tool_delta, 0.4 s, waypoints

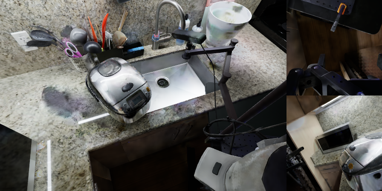R 220 475 -1, 23 97 -2, 15 -5 -99, 83. Camera 876, 0 84 54, 100 0 0

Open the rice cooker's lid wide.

R483464488501494509456
